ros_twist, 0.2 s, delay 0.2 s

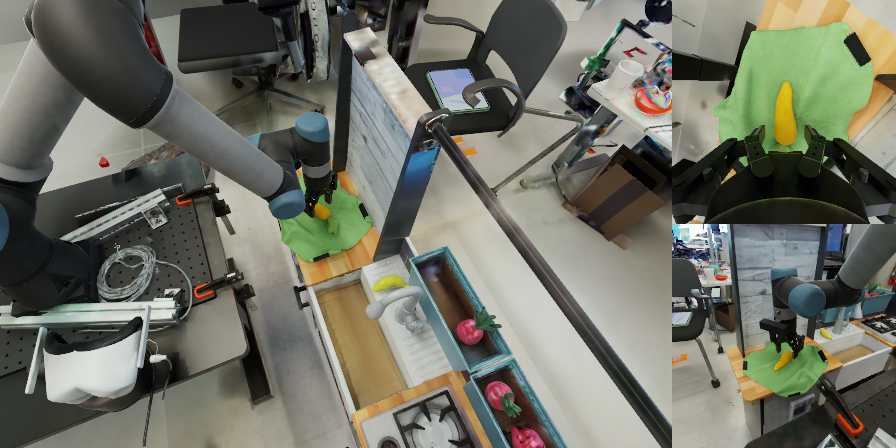R 619 80 48, -1 -10 -99, 87 49 -6, 62. Camera 473 -467 891, 17 48 -86, 94 -33 0

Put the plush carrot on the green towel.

twist: {linear: {x: -0.093, y: -0.019, z: 0.182}, angular: {x: 0.00, y: 0.00, z: 0.00}}
gripper: {position: 0.085}
